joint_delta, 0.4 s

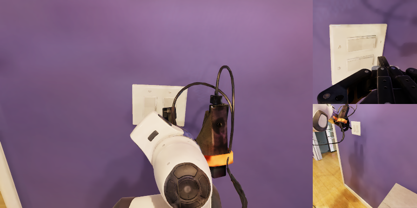R joints 17 -21 -7 -154 -10 196 -85, 567 130 417, 83 24 -50, -48 -14 -87, 0. Camera -116 22 1107, 73 14 -67, 20 -98 0

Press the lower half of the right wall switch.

R514595480561484535515501
